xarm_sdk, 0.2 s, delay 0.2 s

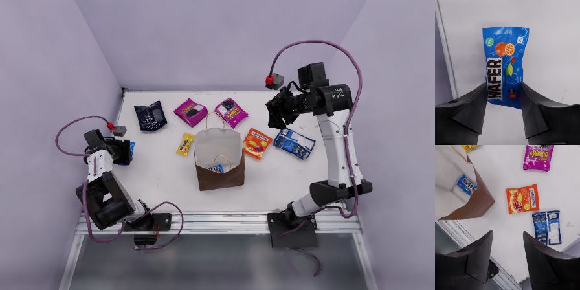R 285 -191 359, 42 49 -76, 75 -66 -1, 49. L 273 430 86, 58 -3 -81, -6 -100 0, 50. Camera -163 14 969, 49 -1 -87, -1 -100 1
right.set_servo_cartesian([285.3, -190.8, 358.5, -179.3, -40.1, 48.5])
right.set_gripper_position(469)
left.set_servo_cartesian([272.6, 429.9, 86.4, -179.8, -35.6, -3.5])
left.set_gripper_position(474)

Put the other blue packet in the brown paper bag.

right.set_servo_cartesian([285.3, -190.6, 358.7, -179.4, -40.2, 48.5])
right.set_gripper_position(468)
left.set_servo_cartesian([264.9, 375.8, 197.2, -182.2, -36.4, -18.6])
left.set_gripper_position(420)
